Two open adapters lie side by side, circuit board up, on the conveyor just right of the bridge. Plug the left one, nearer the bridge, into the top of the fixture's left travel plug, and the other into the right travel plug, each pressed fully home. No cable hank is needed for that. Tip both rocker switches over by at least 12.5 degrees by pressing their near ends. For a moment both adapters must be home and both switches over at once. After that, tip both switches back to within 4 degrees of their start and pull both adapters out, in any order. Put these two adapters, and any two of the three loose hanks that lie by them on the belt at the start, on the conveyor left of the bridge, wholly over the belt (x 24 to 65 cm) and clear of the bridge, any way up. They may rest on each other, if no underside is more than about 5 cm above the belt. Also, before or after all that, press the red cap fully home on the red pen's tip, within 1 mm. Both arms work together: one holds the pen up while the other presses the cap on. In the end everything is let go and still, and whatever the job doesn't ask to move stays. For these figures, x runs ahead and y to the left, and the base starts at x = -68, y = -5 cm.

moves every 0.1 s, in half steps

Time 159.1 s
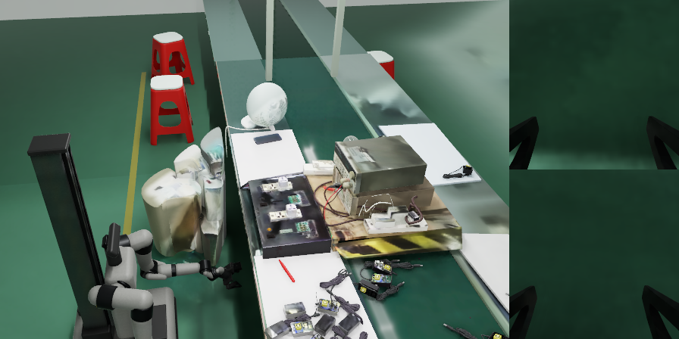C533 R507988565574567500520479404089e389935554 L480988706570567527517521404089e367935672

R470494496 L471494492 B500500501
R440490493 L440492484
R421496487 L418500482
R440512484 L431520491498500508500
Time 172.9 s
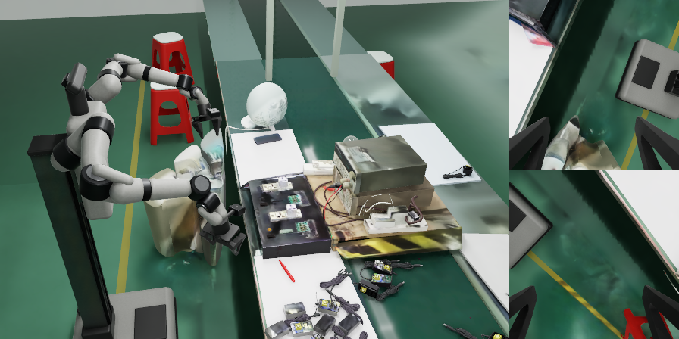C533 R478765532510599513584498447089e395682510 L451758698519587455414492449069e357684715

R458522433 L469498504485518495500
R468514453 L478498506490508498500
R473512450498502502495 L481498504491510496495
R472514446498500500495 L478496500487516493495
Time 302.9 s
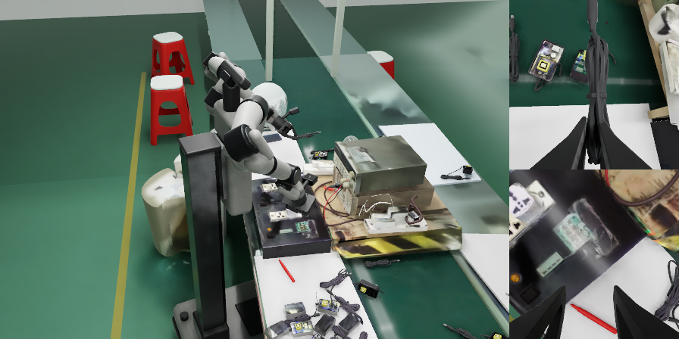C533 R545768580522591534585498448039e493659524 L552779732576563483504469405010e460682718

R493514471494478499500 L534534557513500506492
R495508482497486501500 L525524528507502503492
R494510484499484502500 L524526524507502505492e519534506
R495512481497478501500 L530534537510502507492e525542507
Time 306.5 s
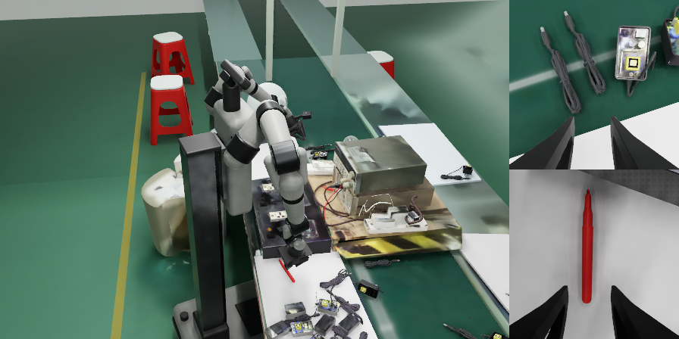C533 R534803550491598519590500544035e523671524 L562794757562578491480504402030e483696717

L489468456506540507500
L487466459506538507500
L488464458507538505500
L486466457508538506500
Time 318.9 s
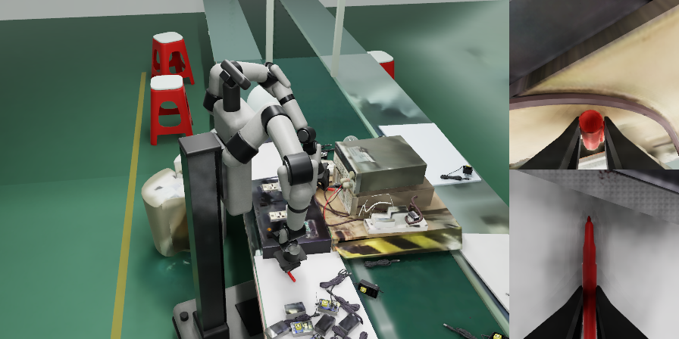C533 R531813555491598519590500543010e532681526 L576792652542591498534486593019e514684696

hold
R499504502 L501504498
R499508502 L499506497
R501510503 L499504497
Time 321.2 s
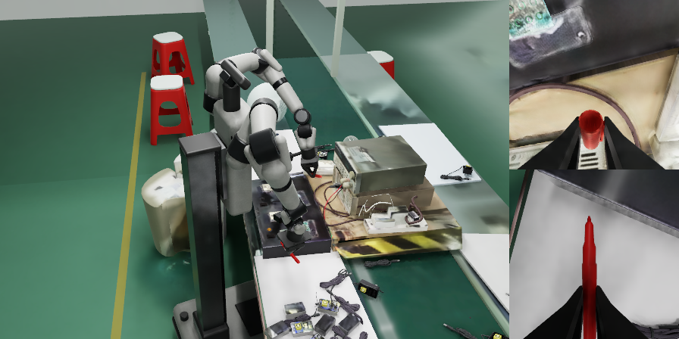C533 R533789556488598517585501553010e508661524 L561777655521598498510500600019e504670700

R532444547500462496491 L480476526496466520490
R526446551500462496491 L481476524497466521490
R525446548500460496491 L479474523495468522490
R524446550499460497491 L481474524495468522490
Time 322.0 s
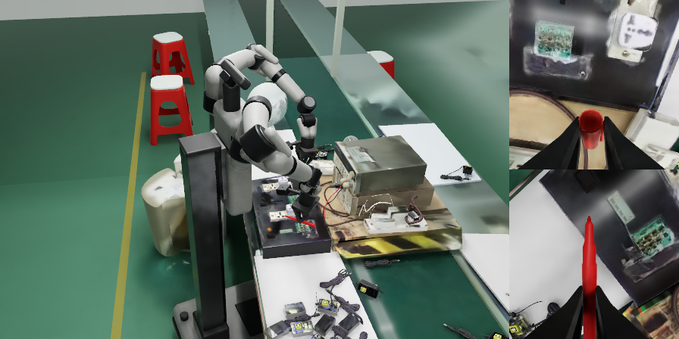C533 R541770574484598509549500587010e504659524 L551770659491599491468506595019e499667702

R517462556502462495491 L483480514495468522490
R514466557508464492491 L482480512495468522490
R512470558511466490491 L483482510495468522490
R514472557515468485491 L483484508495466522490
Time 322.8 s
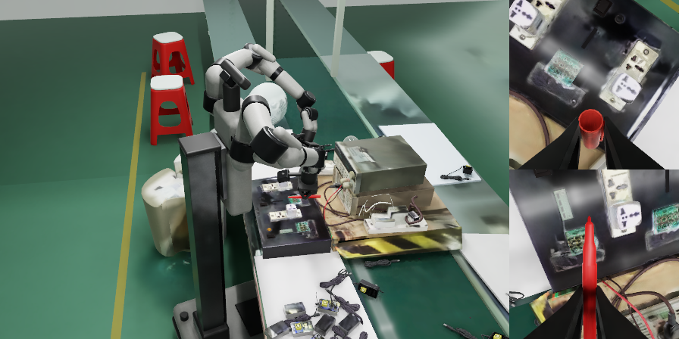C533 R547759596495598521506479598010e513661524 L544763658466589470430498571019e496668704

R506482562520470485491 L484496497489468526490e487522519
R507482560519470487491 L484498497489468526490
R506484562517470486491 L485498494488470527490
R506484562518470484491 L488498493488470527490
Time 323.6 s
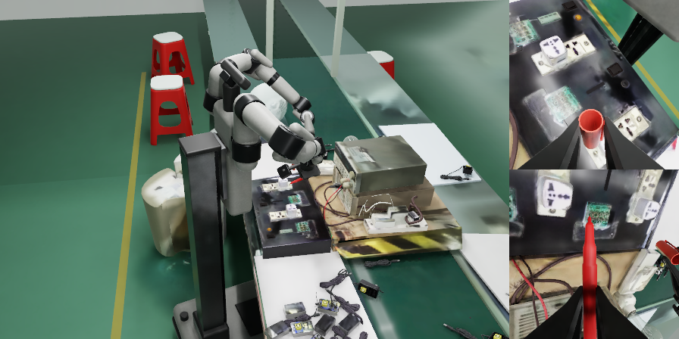C533 R549754619501589545463458583010e525661530 L540762652458567439411480540019e494675708

R510486557518472484491 L486504487488470527490
R510486557517474486491 L486502487488472527490
R507488558517474486491 L484504486487472529490
R507488558517472486491 L483502484487472529490
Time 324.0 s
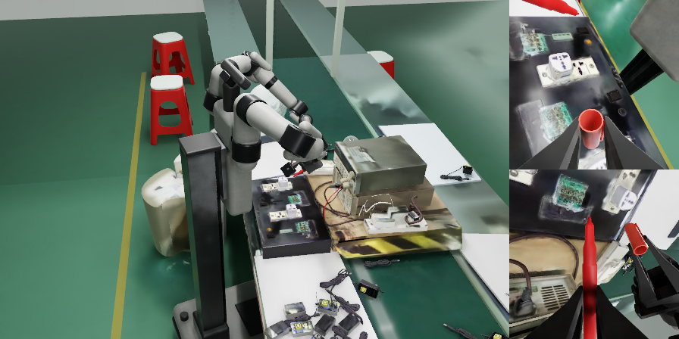C533 R550751630501583556445454569010e532662534 L539762649461554425409467524019e493678710

R506488557517472486491e539500535 L481502483487472529490
R507486558518474484491e539498537 L484502482486472527490
R502490536511482490491 L486504483486470527490
R500496515503492497491 L486504483488470527490
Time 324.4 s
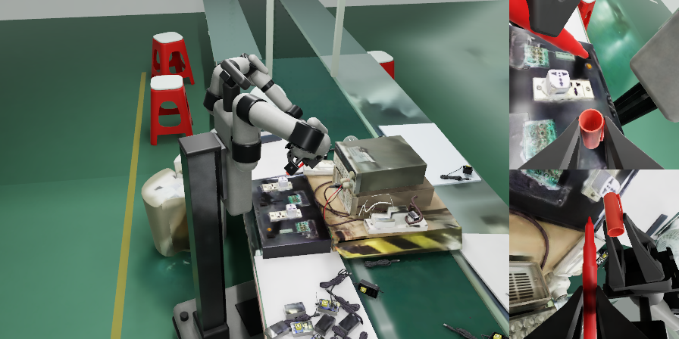C533 R551749639498577563433452556010e538663539 L537762645468540414412453511019e491681712

L486502483487470529490
L488500484486470527490e474522515
L486502483486472527490e472522514
L488504484485470528490
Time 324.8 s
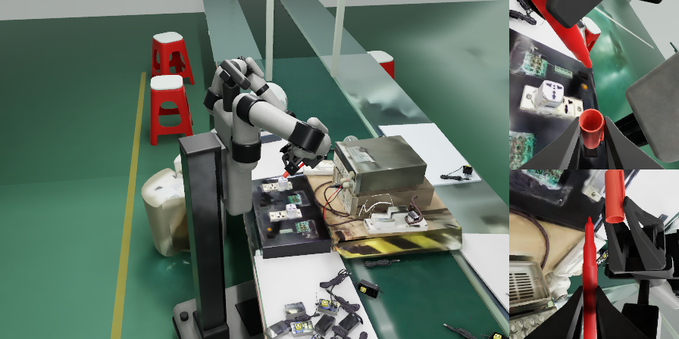C533 R551749639498577563432452556010e538663539 L536762641480526406421439499019e487684714

L489500484488470527490
L488500484488472527490
Re497488507 L486502483485472528490
Re497488507 L488504482485472528490
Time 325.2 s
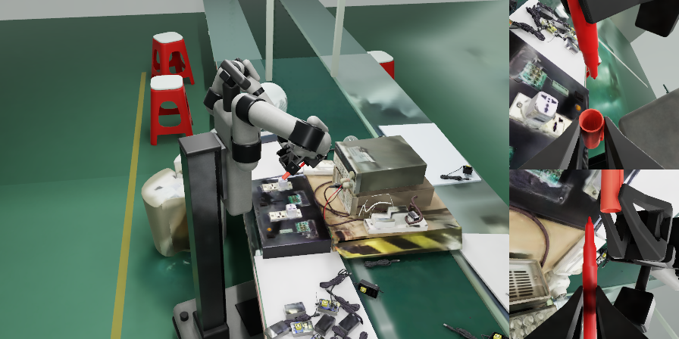C533 R552749639498578563431453556010e538662539 L535762637496515401434426491019e483687715

L493502477490478522490
L498498475494486515490
L502494481496494509490
L500496485
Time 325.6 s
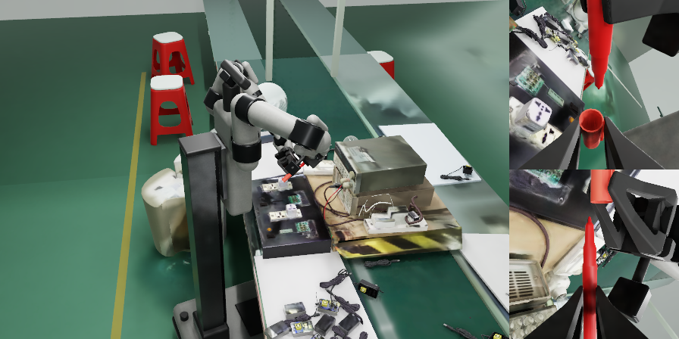C533 R552749639498578563432453556010e538662540 L535762634504512401441420488019e482689715

L502496486
L502494481
L504494482
L505494483
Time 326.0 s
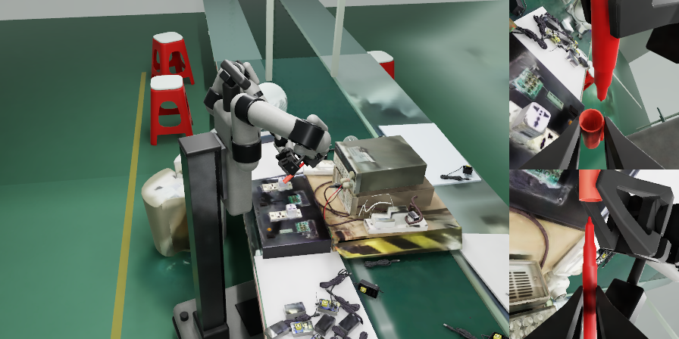C533 R551749639498577563432453556010e538661540 L536762631504512401442420488019e483689715

L505494483
Re497490507 L501496487e497510501
Re497490507 L499496493e495508502
L496498498
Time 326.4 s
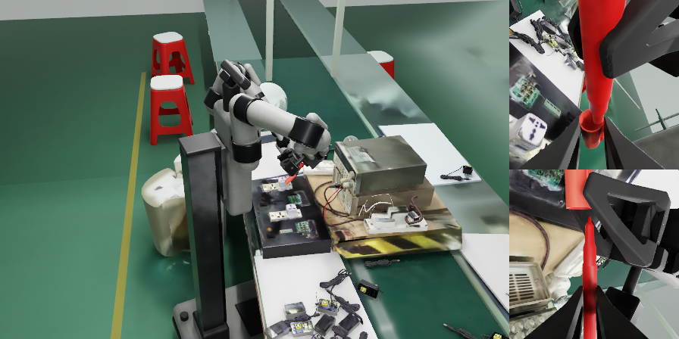C533 R551749639498578563432453556010e538660541 L538760628504511401442420489019e484691715

L494502504
L494502504
L493502501
L496500500
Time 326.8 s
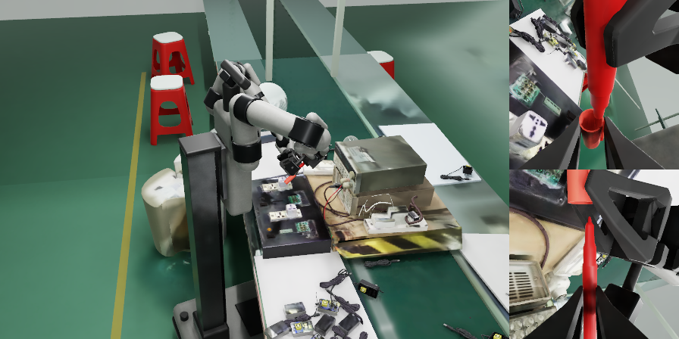C533 R551749639498577563432453556010e538660541 L538761629504511401442419489019e484691715

hold
hold
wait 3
L498494505
L495486511
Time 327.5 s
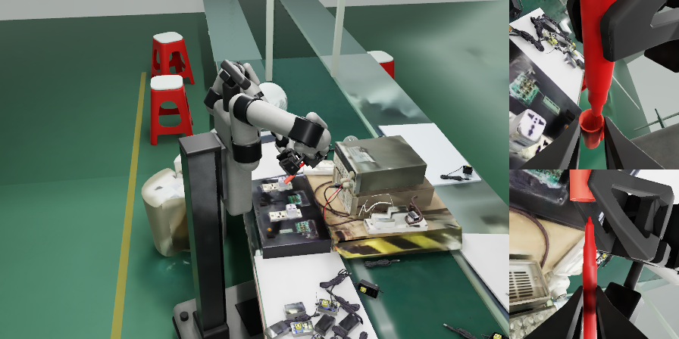C533 R551749639498577563432453556010e538660541 L537760629504511401443419489019e484690715

L498488510
L502492505
L502496501
L502496501
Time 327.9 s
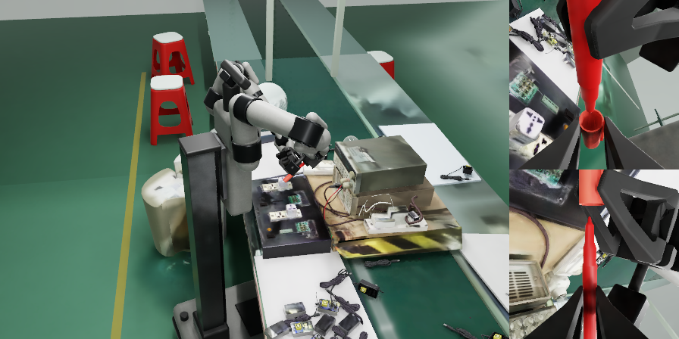C533 R551749639498577563432453556010e538660541 L537759630504511401443419489019e483689715

L502496501
hold
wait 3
L504498500
L508496501
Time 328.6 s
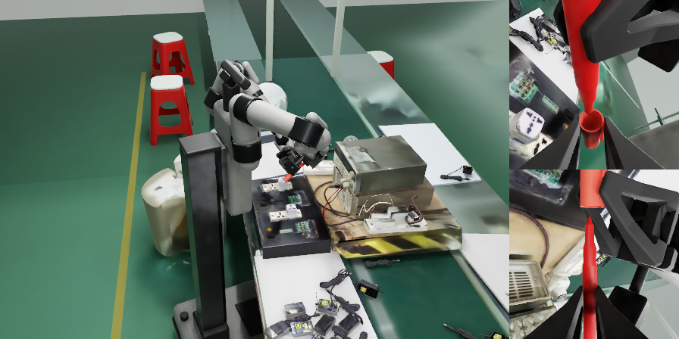C533 R551749639498577563432453556010e538660541 L537759630503511401443419489019e483689715

L515490505
L522486510
L527482512
L527484512
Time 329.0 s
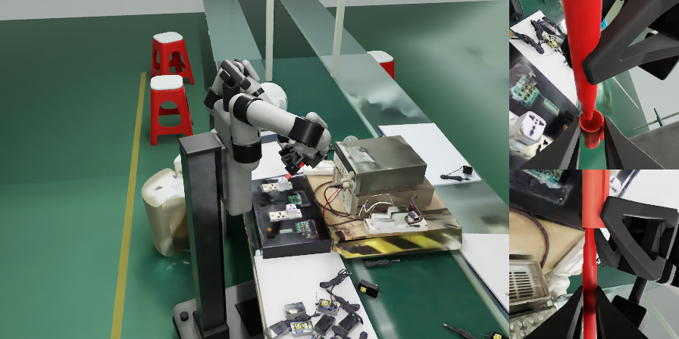C533 R552749639498577563432453556010e538660541 L539757632503511401443419489019e483687715

L525484509
L526484509
L523486508
R497502497 L519488506
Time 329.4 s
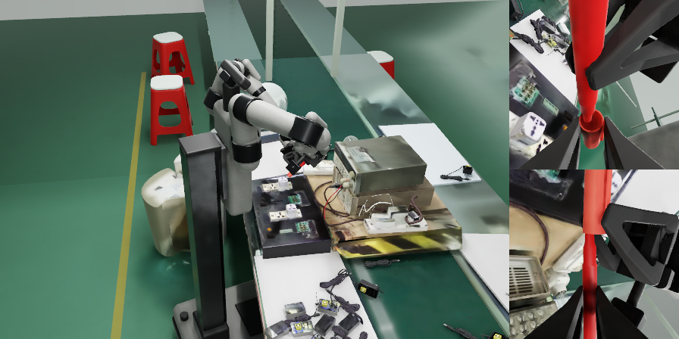C533 R552748640499577564432453556010e538660541 L540756633502512401444418489019e484687715

R495504496 L517490505500496496490
R495504496 L517490505500496496490
R495504496 L516490503498496495490
R495504496 L517490501
R495504496 L516490503
R495506496 L514492502
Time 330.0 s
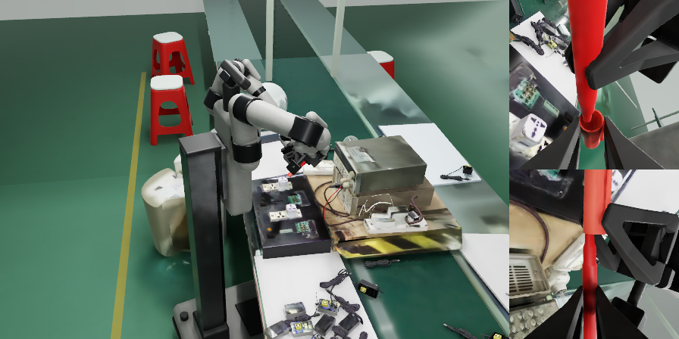C533 R553748640500577564431453556010e538660541 L541755633503511401444418489019e484687715

R493506495 L513494501
R493508495 L510494502
R493508495 L510494502
R493508495 L510494502
R492508494 L502502495
R492508494 L493510490
R489508495 L491512490
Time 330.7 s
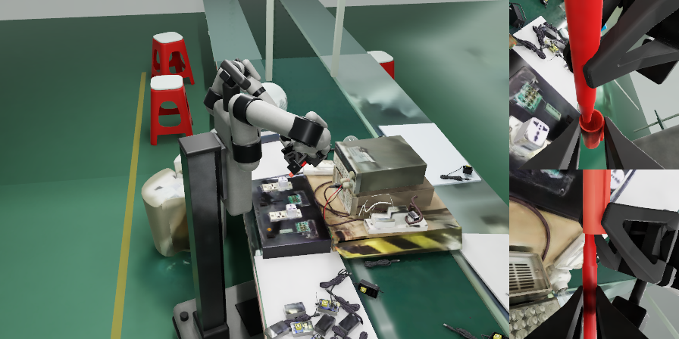C533 R554748640501577564431454556010e538660541 L542755632505510401442419489019e484687715

R487508494 L485516489
R486508496 L481518489
R488506497 L479520489
R490504498 L477522488
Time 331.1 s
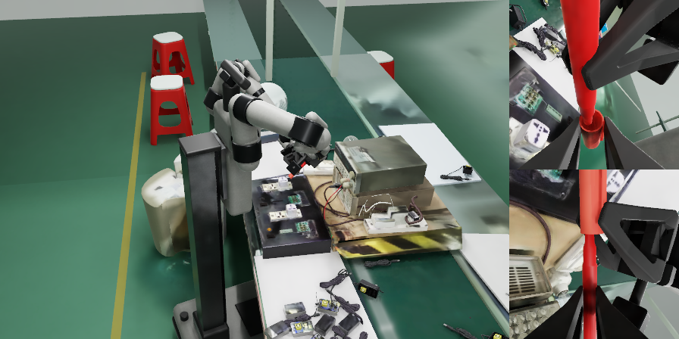C533 R553749639499577564432453556010e538660541 L542756631506510401441420488019e484688715

R492502499 L478520490
L481516494502504505490
R507496503 L485510495502504505490
R507496503 L485512495502504505490
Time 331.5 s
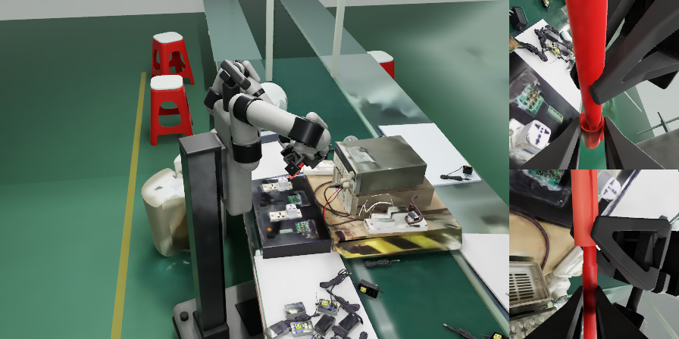C533 R551749639498578563432452556010e538660541 L542756631506510401441420488019e484688715

R505496502 L483512495502504505490
R505496502 L483512495502504505490
R504498502 L483514495502504505490
L483514495
L483512495
L486510496
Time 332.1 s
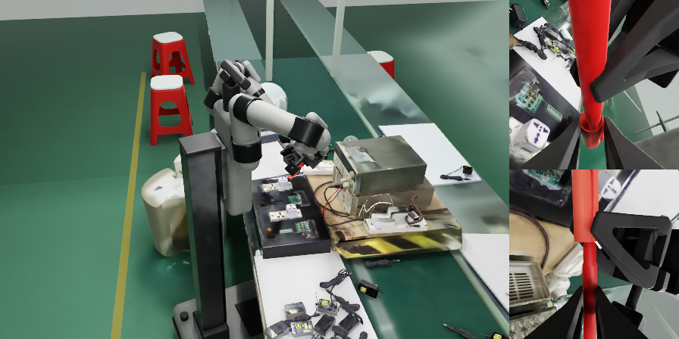C533 R551749639498577563432452556010e538660541 L541757631505511401442420488019e484688715

L488508497
L490506498
L495504498
hold
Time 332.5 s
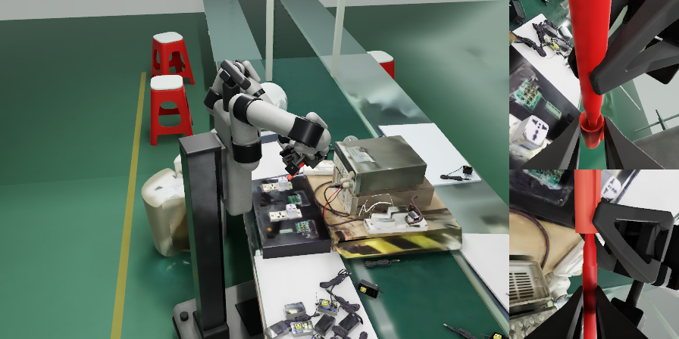C533 R551749639498577563432453556010e538660541 L540757631505511401442419488019e484688715

hold
L499500502
L501498503
L505494504
L510490507
L514488508
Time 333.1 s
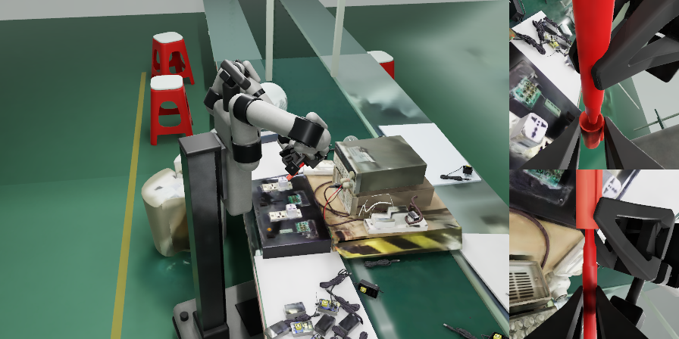C533 R551749639498577563432453556010e538660541 L540757631504512401443419488019e484688715

L518484510
L521482511
L521484511
L516488507
